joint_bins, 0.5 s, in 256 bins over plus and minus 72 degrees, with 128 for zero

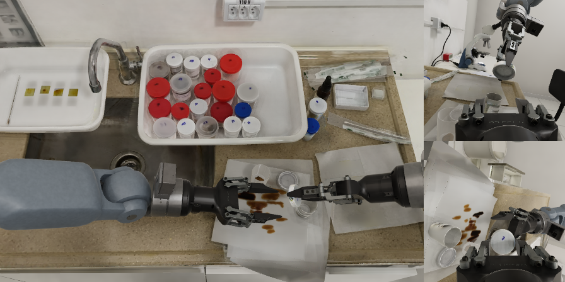R joints -89 -38 20 114 -46 26 45, 341 -158 132, 9 85 -52, -14 53 84, 42. L joints 148 52 -76 -107 -83 -28 20, 340 -123 85, -2 -98 -18, -98 -1 18, 54. Camera 121 6 836, 43 -1 -90, -1 -100 0

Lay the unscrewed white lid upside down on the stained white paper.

111 149 132 126 130 121 143 72 137 125 119 143 112 126 165 132
